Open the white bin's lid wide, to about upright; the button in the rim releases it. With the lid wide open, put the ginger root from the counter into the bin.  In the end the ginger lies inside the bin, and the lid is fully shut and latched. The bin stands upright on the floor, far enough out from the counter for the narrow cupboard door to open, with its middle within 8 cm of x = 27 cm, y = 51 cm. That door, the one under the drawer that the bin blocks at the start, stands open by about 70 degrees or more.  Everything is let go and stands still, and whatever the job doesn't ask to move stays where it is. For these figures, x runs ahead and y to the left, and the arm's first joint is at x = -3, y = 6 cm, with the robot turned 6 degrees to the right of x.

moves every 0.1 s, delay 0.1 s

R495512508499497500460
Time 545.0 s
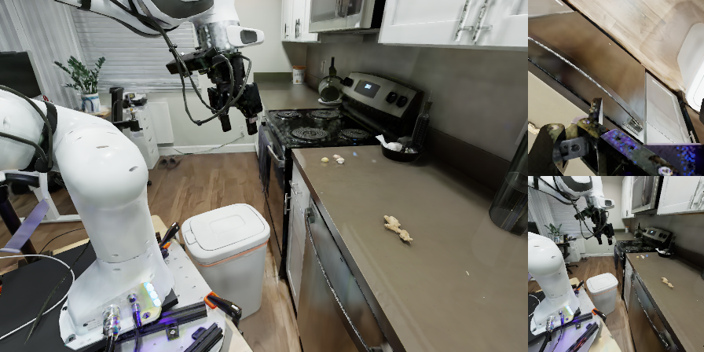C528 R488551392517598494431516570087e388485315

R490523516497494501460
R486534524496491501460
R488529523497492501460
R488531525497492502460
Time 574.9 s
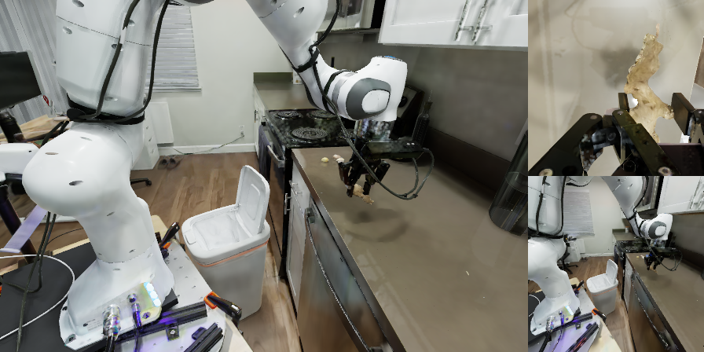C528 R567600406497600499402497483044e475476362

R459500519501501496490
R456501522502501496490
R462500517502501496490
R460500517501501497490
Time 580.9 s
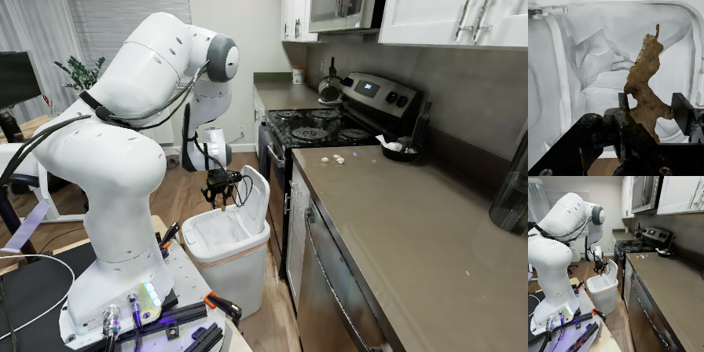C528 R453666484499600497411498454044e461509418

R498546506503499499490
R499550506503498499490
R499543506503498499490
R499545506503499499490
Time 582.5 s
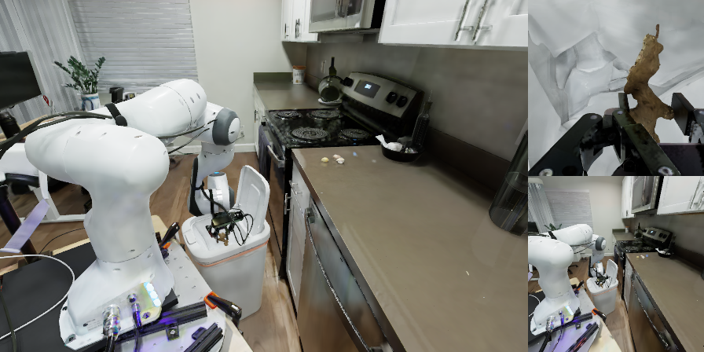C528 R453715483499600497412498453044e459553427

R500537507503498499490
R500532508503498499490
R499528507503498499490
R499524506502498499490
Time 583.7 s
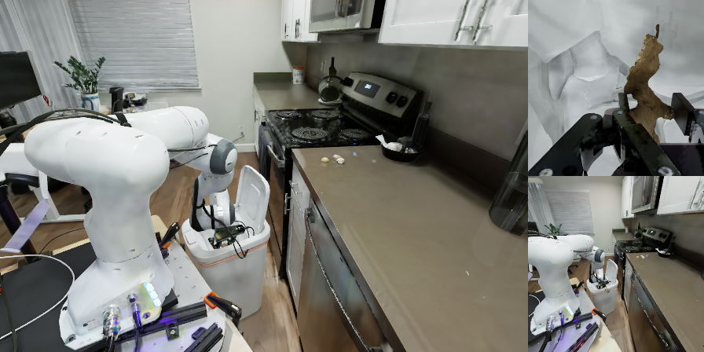C528 R454732485500600499412500452044e456572423

R495505502
R495504502
R495503501
R496503501
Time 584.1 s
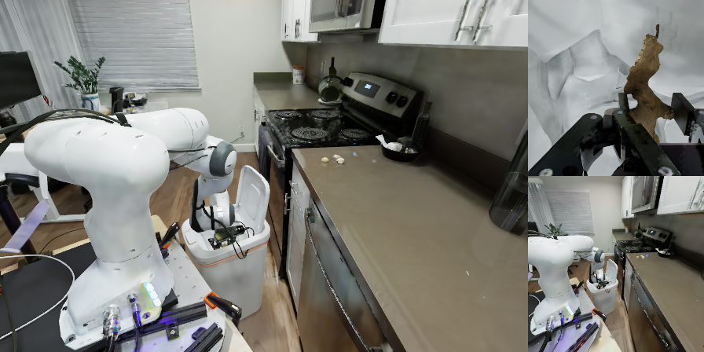C528 R453732485500600499412500452044e456573423

R498502500
hold
hold
R502500500
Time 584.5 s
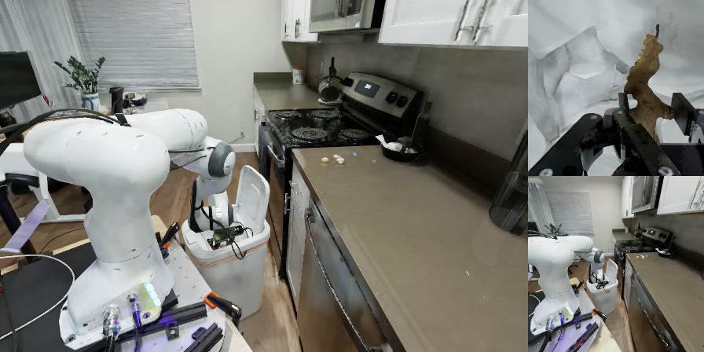C528 R452733485500600499413499451044e455574423

R502499500
R502500499
R502500499
hold
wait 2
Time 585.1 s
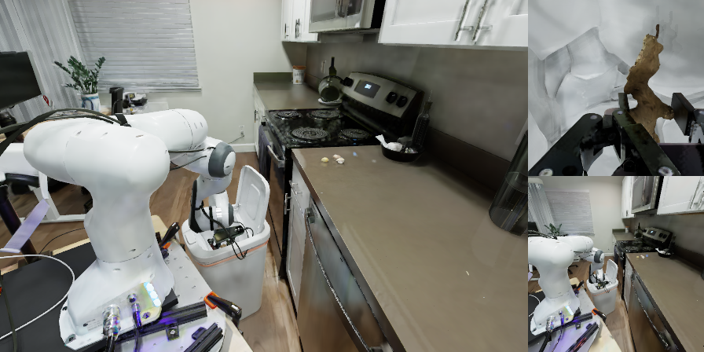C528 R453733485500600499413500451044e455574423

R499499500501500500540
R499499500501500500540
R499499500501500500540
R499499500501500500536
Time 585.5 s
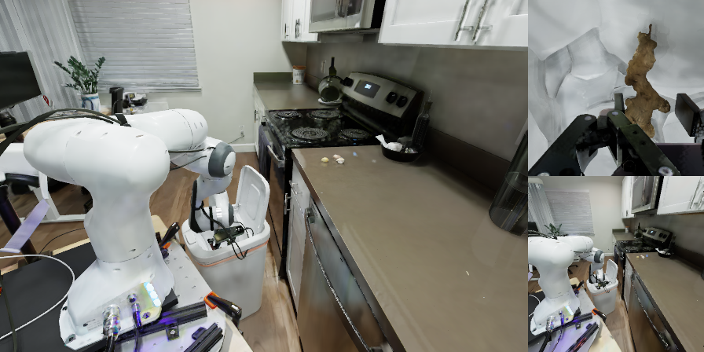C528 R453733485500600499413500451055e455574423

R499499500501500500527
R499499500501500500518
R499499500500501500510
hold
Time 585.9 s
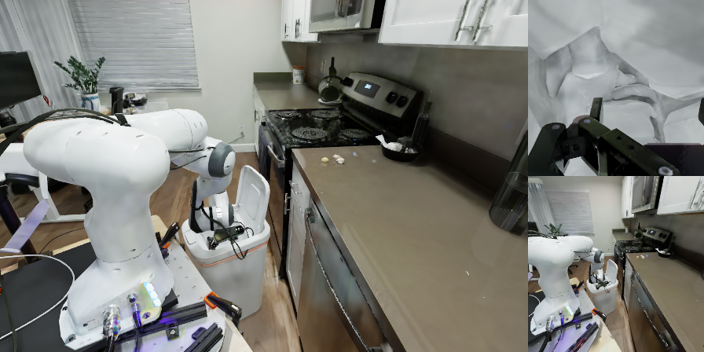C528 R453733485500600500413500451087e455574423

hold
hold
hold
hold
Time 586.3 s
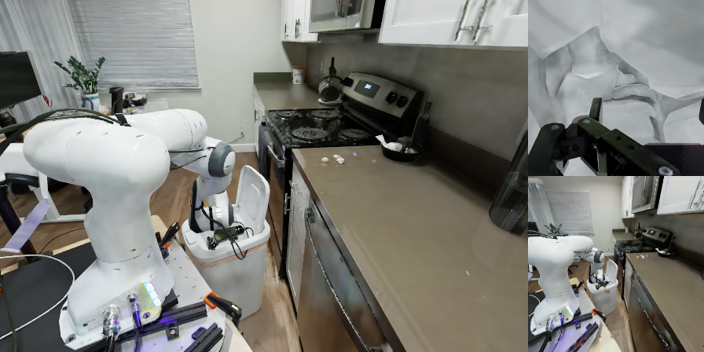C528 R453733485500600500413500451087e455574423

hold
hold
hold
hold
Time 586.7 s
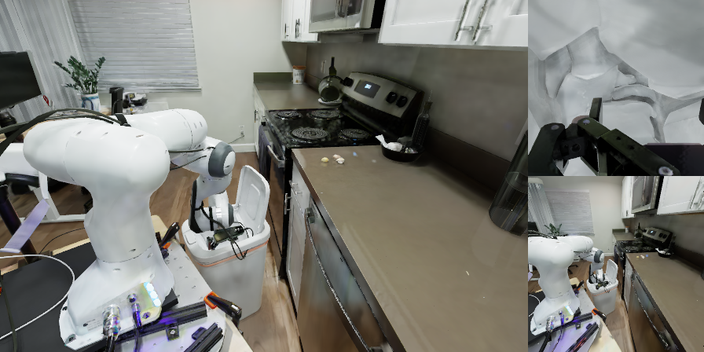C528 R453733485500600500412500452087e455573423

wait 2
R495477500497499500500
R490455501495499499500
R486434502492499498500
R484420501490499497500
R483414496488499497500
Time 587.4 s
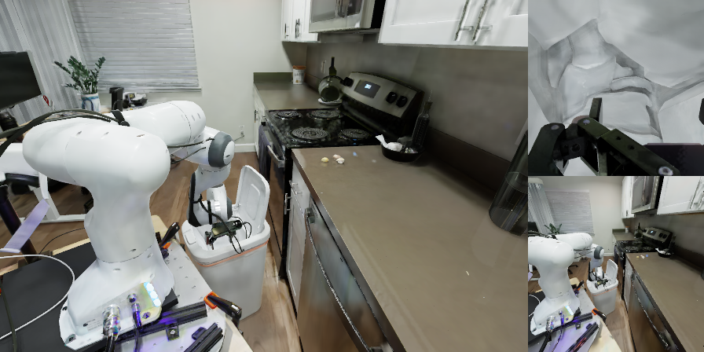C528 R450724488501600498412500452087e454565426

R482413491487500497500
R472422481486500498500
R463431473486499497500
R457453466487499498500
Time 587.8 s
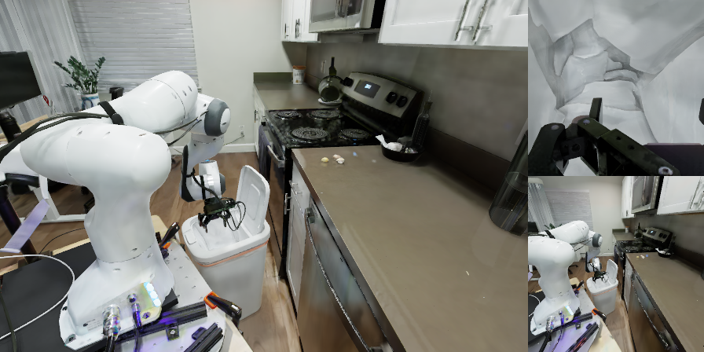C528 R444702489503599489412498452087e451544429

R455471464489499498500
R456485464490499498500
R471493473493499498500
R474501477493500498500
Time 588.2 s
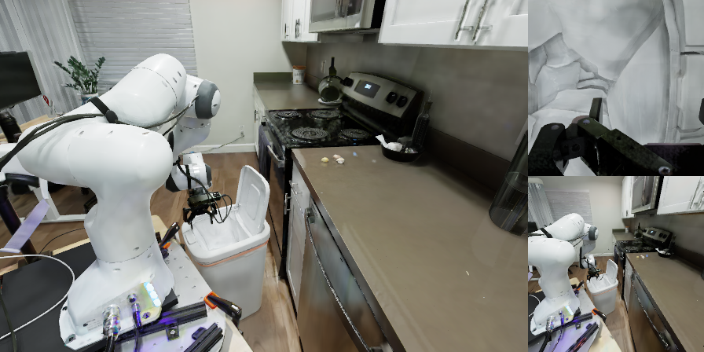C528 R430694481505598480413495452087e445534430

R474507479494500498500
R473511480494500498500
R479510486495499499500
R486517492496499499500
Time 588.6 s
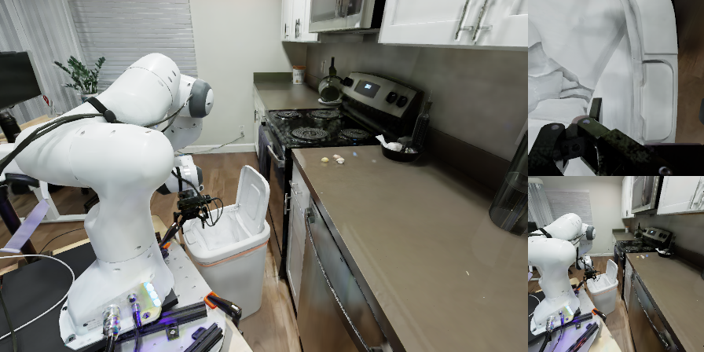C528 R422695474507597475412494452087e440534431

R494521498
R500525502
R501526505
R501525507
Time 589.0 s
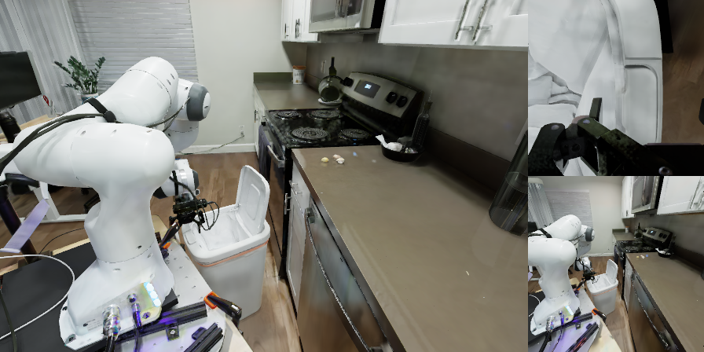C528 R419699471507596473413493452087e438537431

R501522507
R500520508
R500518508
R500518508
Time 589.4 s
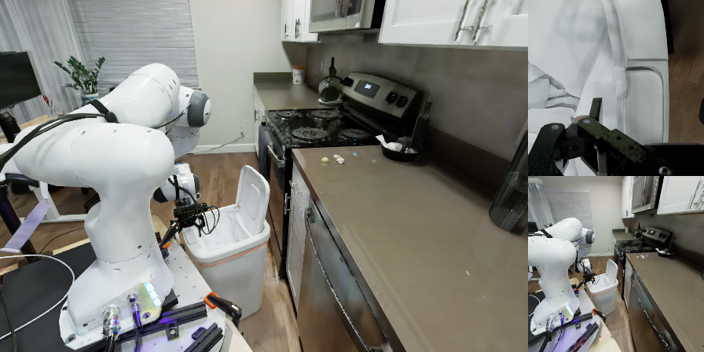C528 R419703471507596472412493453087e438541431

R500517508
R500515508
R501512508
R501509508
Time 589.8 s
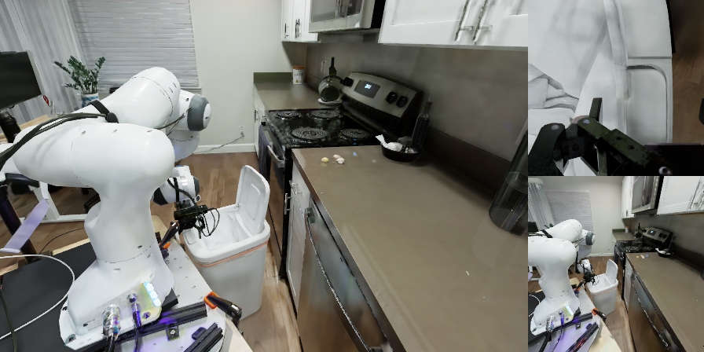C528 R419706471507596472412493453087e437544432

R501508508
R501507507
R501506506
R501505504
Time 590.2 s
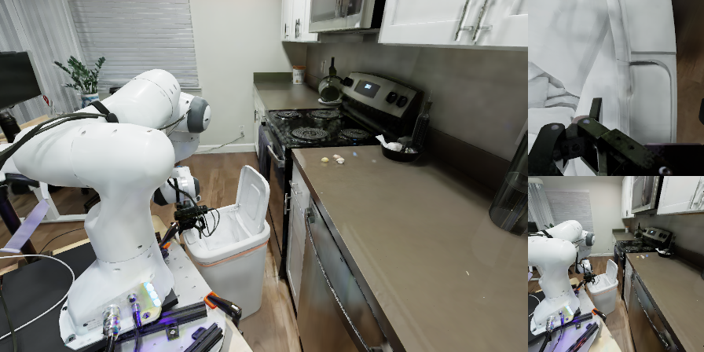C528 R419707472507596473412493453087e437545432

R501503503
hold
hold
hold
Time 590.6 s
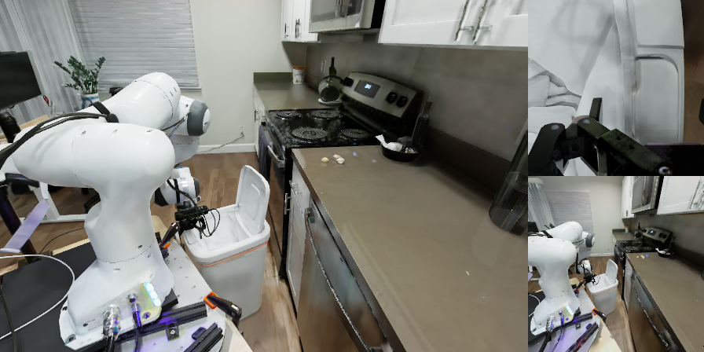C528 R419708473508596472413493452087e436547432

R500498499
R500498499
R500498499
R500498498
R500498498
R500498498
R500498499
R493498497500501501466
R486498495500502501466
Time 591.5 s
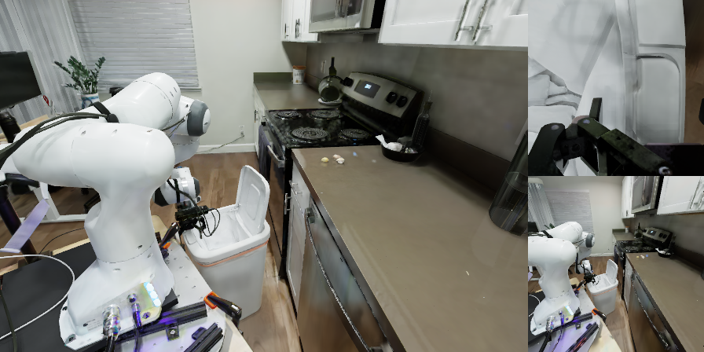C528 R419708473508596472413493451085e436547432

R475498492500503502469
R465498490500505502479
R456499489501506502488
R449499489501508502500
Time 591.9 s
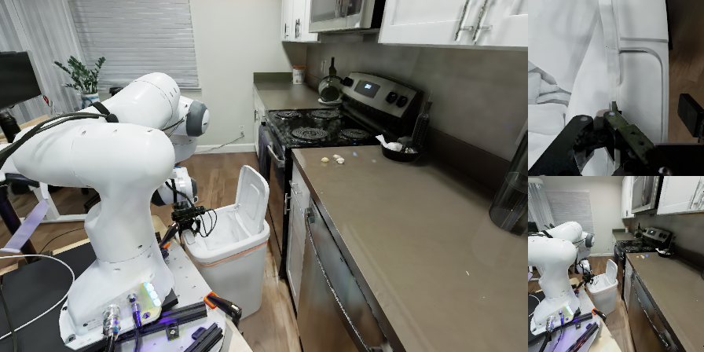C528 R414708472506596472413492452054e435547432

R453499490501507502500
R447500489502507503500
R445500489503507504500
R454501490503506504500
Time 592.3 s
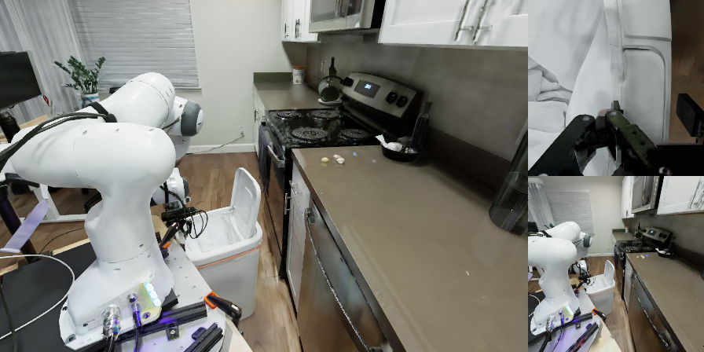C528 R404708470505596472411492456053e431547432

R450501489504506505500
R447501490505506505500
R455501491505506504500
R450501490505506505500
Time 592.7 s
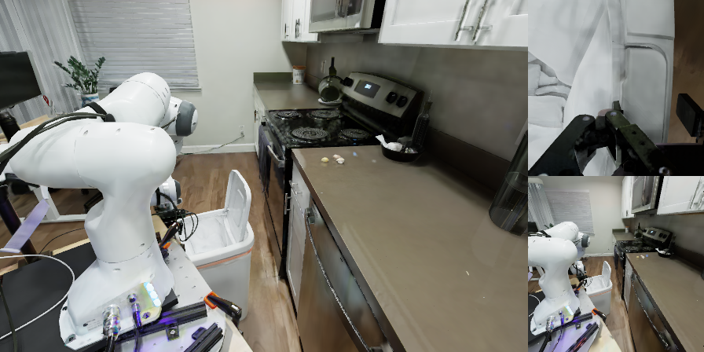C528 R393708469502597474410491458053e426547432

R446500489506506506500
R453500491505506505500
R451500490506506506500
R452500490506505506500
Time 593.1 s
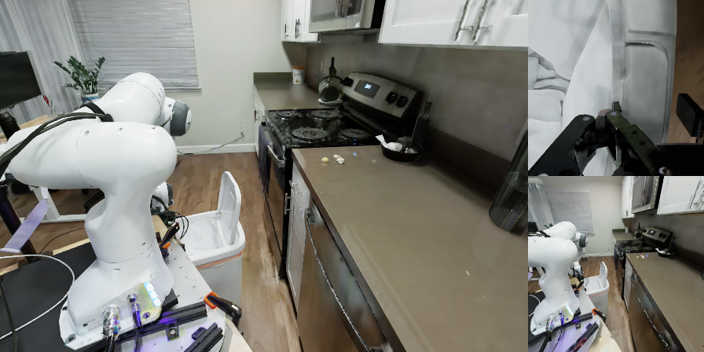C528 R383708467499598478409490460053e422547431

R454500491506505506500
R464500492504505505500
R467500493504504504500
R470500494504504504500
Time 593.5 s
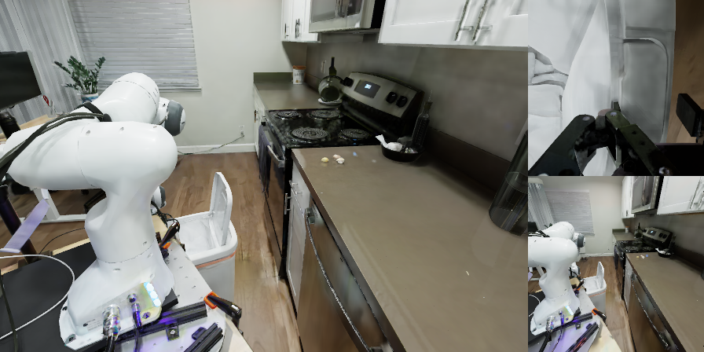C528 R374708465495598482408489462053e418547431

R471500494505504504500
R472500494505504504500
R474500494504504504500
R476500495504504503500
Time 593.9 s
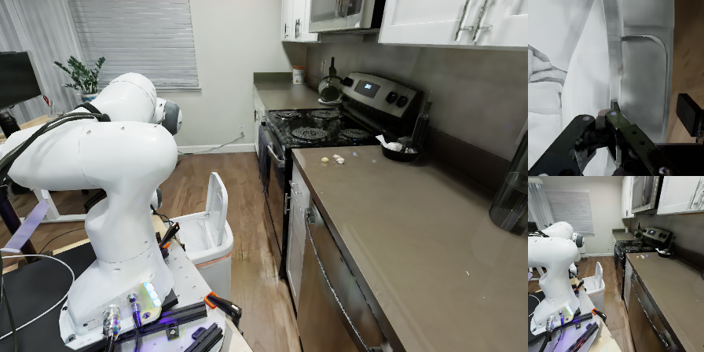C528 R369708465493599484408488462053e416547430

R478500496504504503500
R478501496504504503500
R480501496503503503500
R482501496503503503500
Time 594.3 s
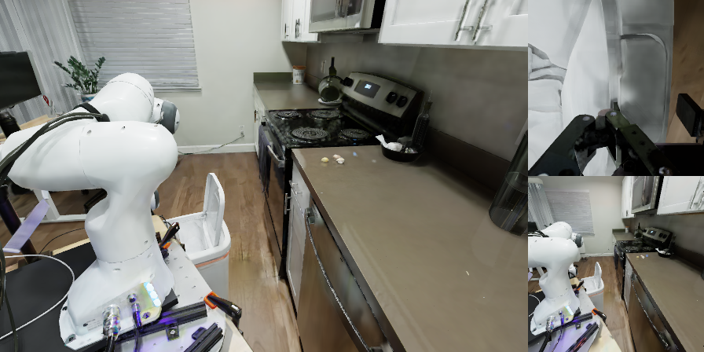C528 R366708464492599486408487463053e414547430

R484501496503503503500
R486501496503503503500
R487501496502503503500
R487501496502503502500
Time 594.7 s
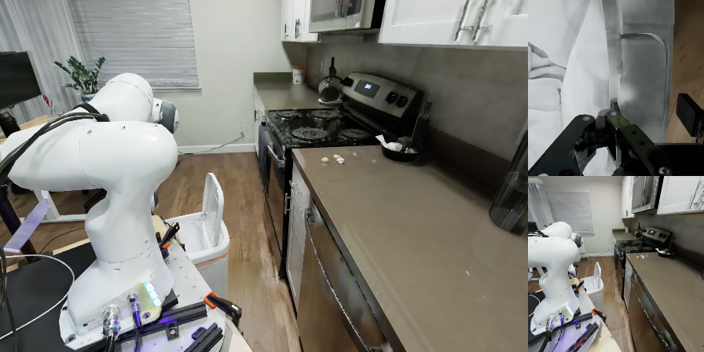C528 R366708464492599487408487463053e413547430

R487501496502503502500
R488501496502502502500
R491501496
R495500498
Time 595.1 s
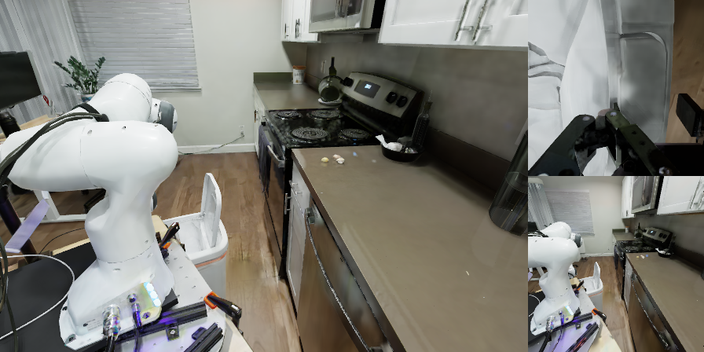C528 R363708464490599488408486464053e412548429

hold
R503500501
R504500502
R504500502
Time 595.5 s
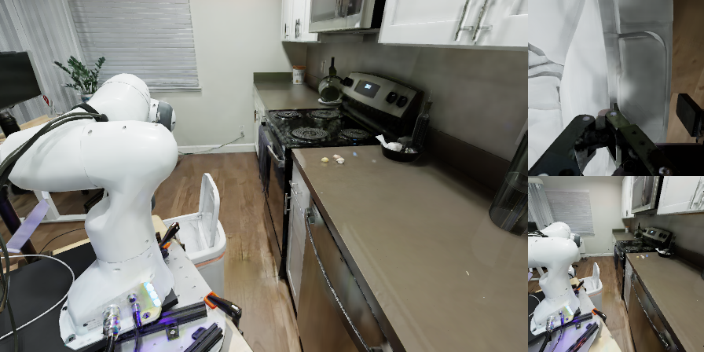C528 R361708463489599489407486465053e411548429

R504500502
R504500502
R504500502
R504500501
R504500501
R503500501
R503499501
R502499501
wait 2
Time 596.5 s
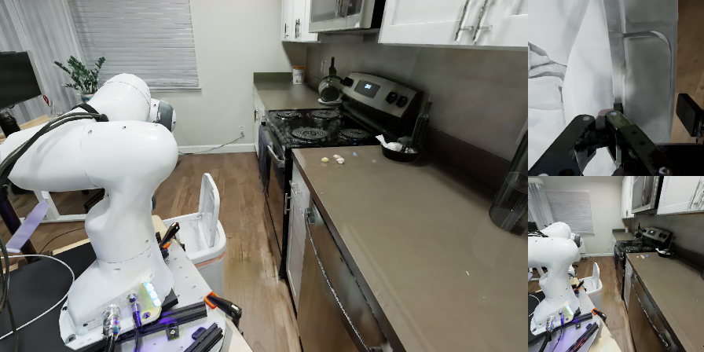C528 R362708463489599489407486465053e412548429

hold
hold
R504498501499499500525
R508497502499499500525
R513473498497496505522
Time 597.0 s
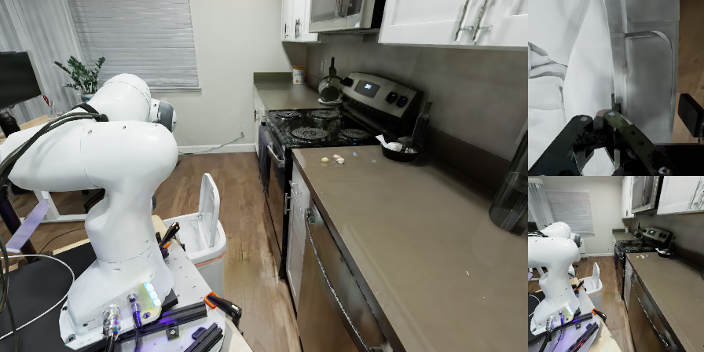C528 R363708464489599489407486465060e413547429

R516450493495494510513
R527433498493498512500
R538424504493503512500
R550425512492509509500
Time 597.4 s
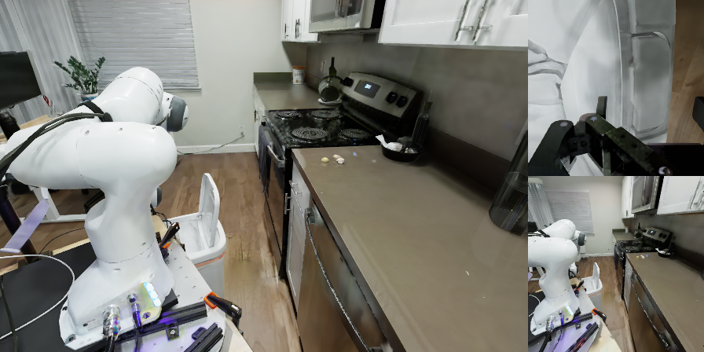C528 R366699465480597486409477465078e424541431

R555430515491513508500
R554435514490516506500
R551438513490517506500
R547441509488519503500
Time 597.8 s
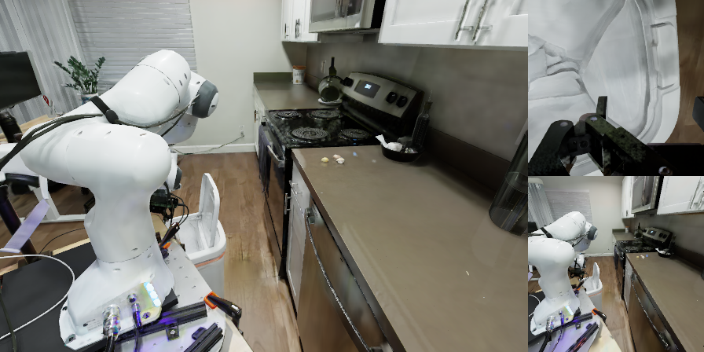C528 R383680473470594484407467481078e446528429

R544443506487520501500
R542443504486521499500
R541443503485523498500
R542442503484524497500
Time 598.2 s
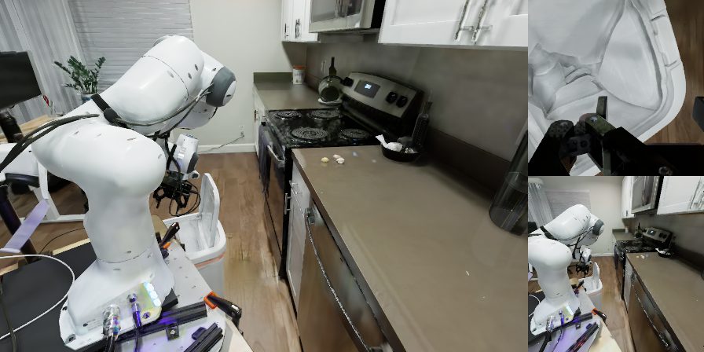C528 R398666478463591481407464505078e459518423

R543441503484525497500
R544441503484525496500
R544442503484525497500
R544443504484525497500
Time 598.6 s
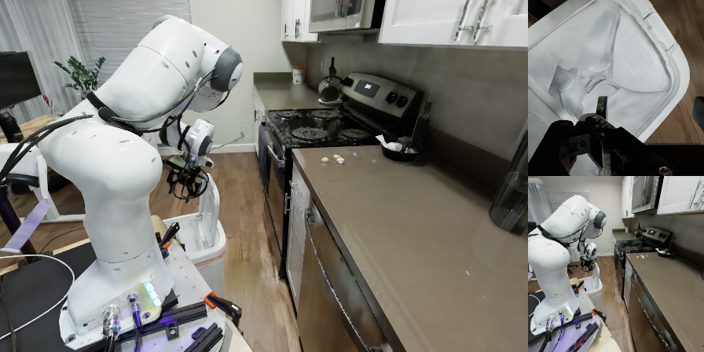C528 R412651481460589478411468533078e463508416

R544443507484525497500
R542451510485524497500
R540458513486523498500
R533469512488519498500
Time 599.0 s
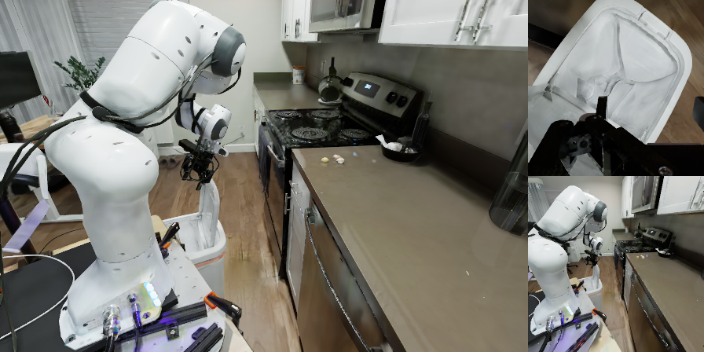C528 R426636483456587476422476558078e466500410

R534478514489518498500
R536484516488518498500
R534487517489517499500
R536490520489518500500
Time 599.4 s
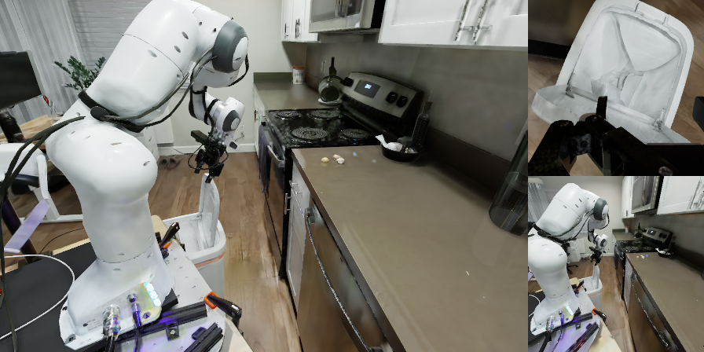C528 R438631486454586477433484573078e467499408

R537494523489518500500
R536498524489518500500
R535509525489518501500
R533518526488518501500
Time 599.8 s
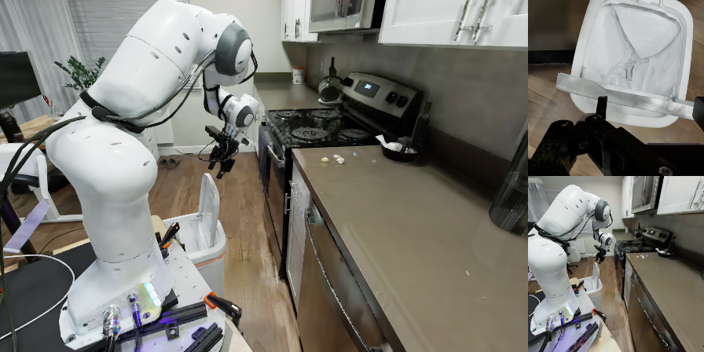C528 R450628490452585477446492584078e469501409

R525520522490514501500
R514531518493509501500
R504539514495505501500
R498546512496503501500
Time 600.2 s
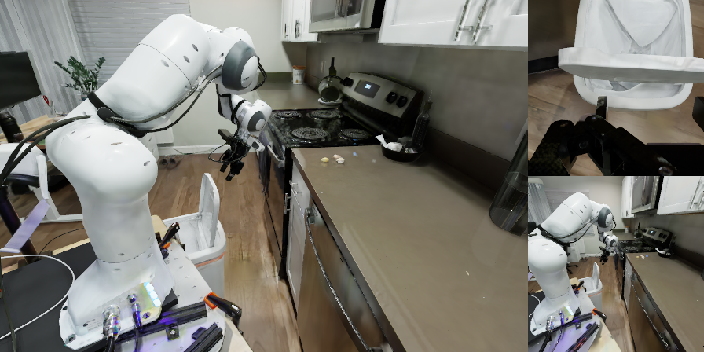C528 R459634494449583478457497590078e472510412

R497538511497502501500
R486533506
R477528501
R468525496
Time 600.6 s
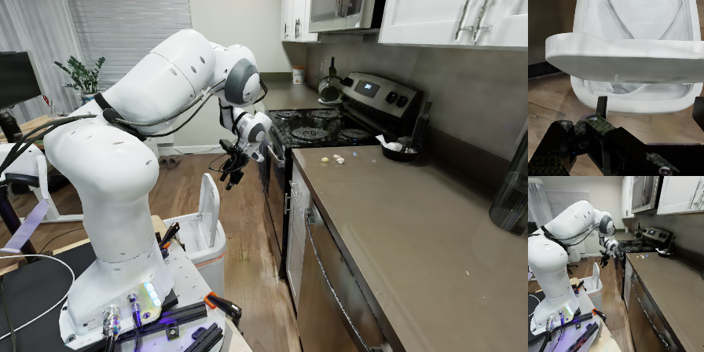C528 R457645493447582477458499591078e473517415

R459519490
R454514486
R452509483
R463502485
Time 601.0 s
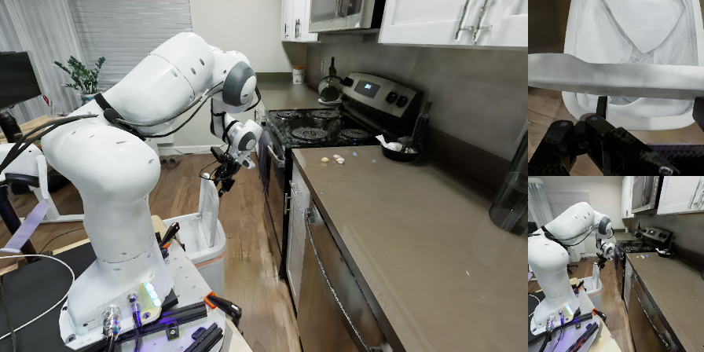C528 R446652491447582477458499591078e471518417

R463501482
R461502481
R457505478
R463504481
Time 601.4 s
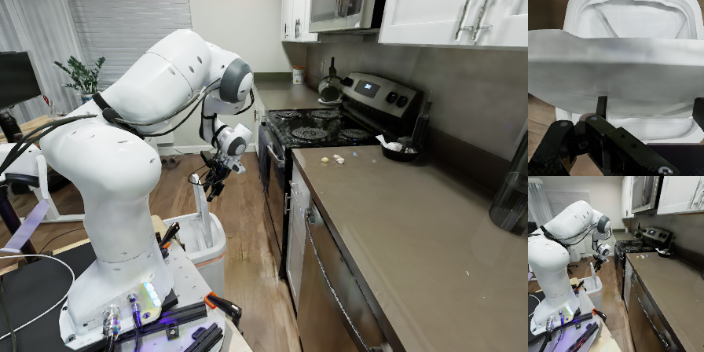C528 R436655487447582477458498591078e469517417

R462508481
R462511481
R459515481
R466513484
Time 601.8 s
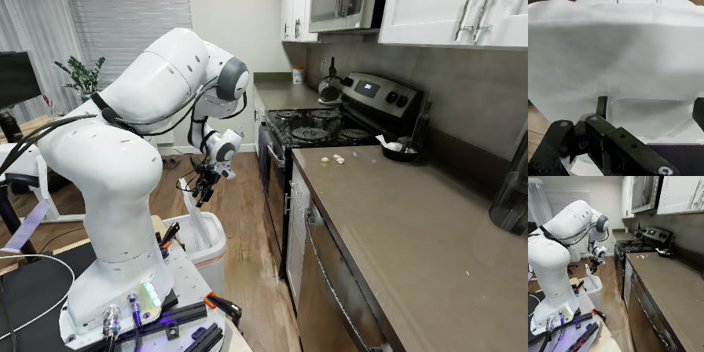C528 R425659482447582477458498591078e466516418

R466517485
R465522486
R462527485
R467525488
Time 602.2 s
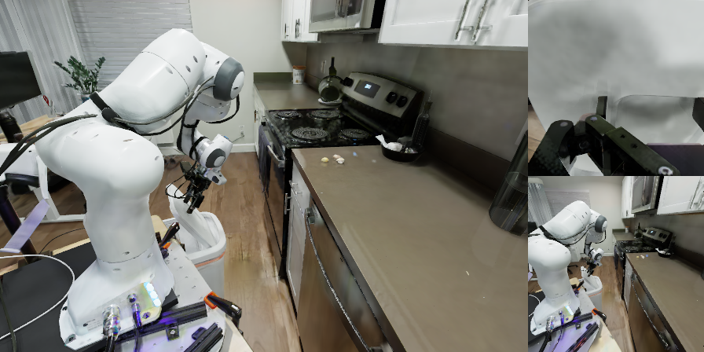C528 R417664477448582477457499590078e463517420

R467529489
R467532490
R466536490
R471530493
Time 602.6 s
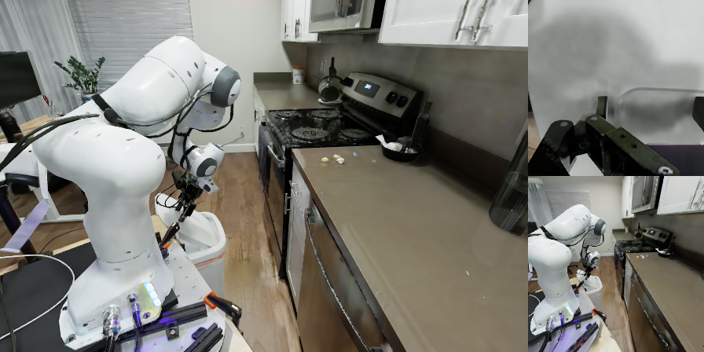C528 R408672472448582476457499590078e461521423

R473534494
R474537496
R476540498
R479538500
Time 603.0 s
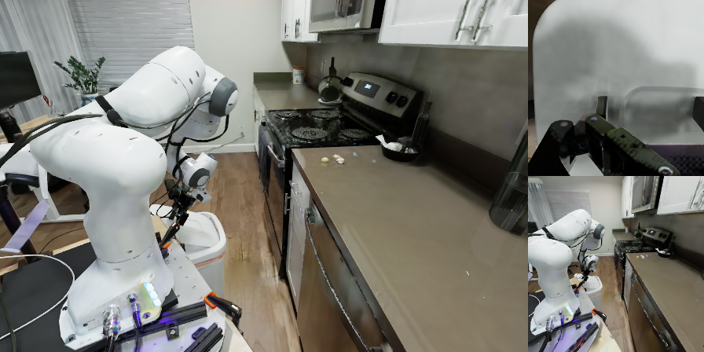C528 R401680468448582476457499590078e459528425

R484537503
R489534505
R493531507
R495527508
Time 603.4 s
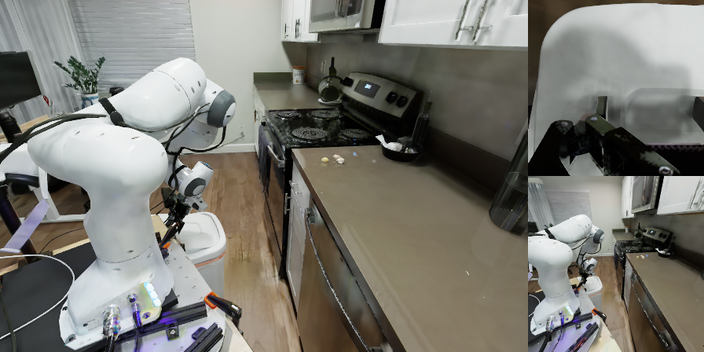C528 R397689466447582476458499591078e457535427

R496524508
R497520508
R497519508
R498518508
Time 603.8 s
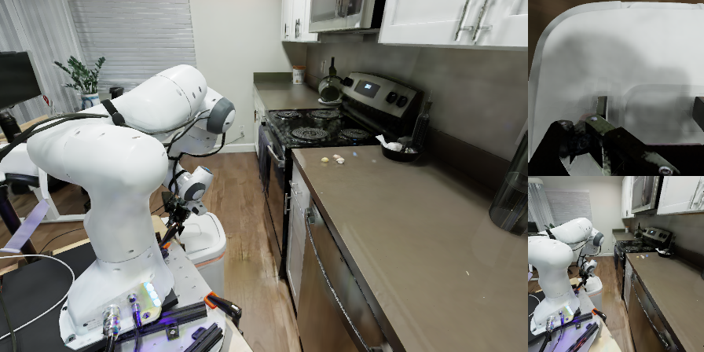C528 R396693466447581476459500591078e456540428

R498518507
R498519507
R498516506
R498514506
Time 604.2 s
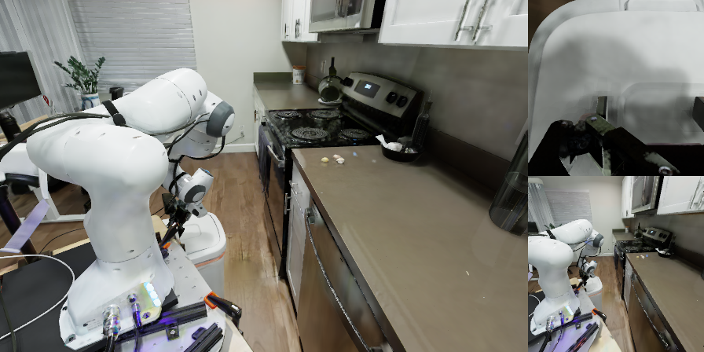C528 R396696467447581476459500591078e456542428

R499511506
R499509506
R499509506
R499509506
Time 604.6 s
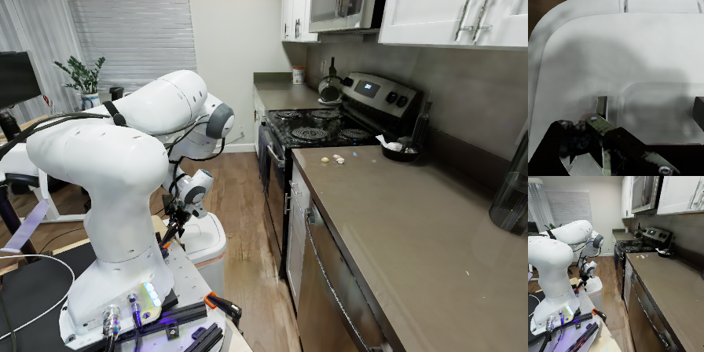C528 R396697467447581476459500591078e455543428

R499508505
R499506504
R499504502
R500504501
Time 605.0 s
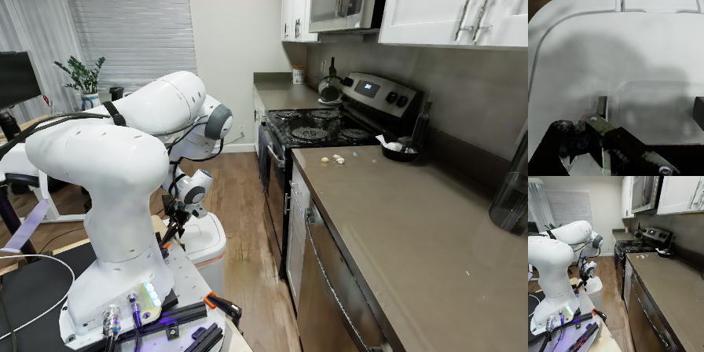C528 R395698468448582477459500591078e454544429

R500504500
R500504500
R500504500
R500504500
R501504500
R501504500
R501504500
R501504500
R505482502500500500471
R510459504500500500471
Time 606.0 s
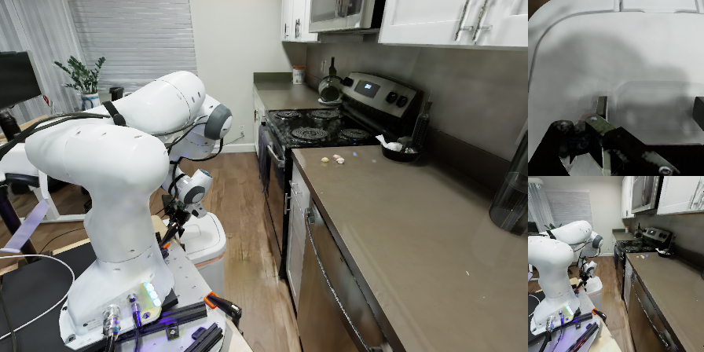C528 R395698468448582477459500591077e454544429

R523454508501500495475
R534453508502500491485
R542455505503501488494
R534464498501501489500
